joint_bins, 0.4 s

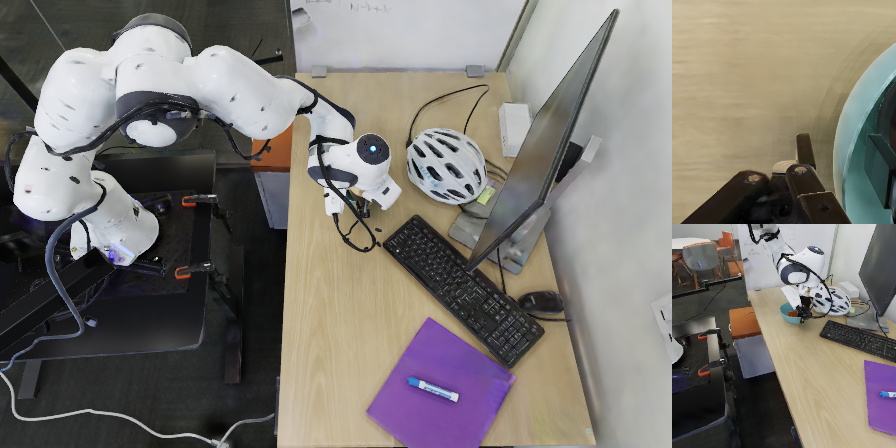R joints -4 38 7 -110 12 148 -10, 617 51 55, -2 18 -98, 1 98 18, 33. Camera 497 -539 1104, 4 45 -89, 100 -8 0

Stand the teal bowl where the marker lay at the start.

129 104 126 123 127 109 132 127
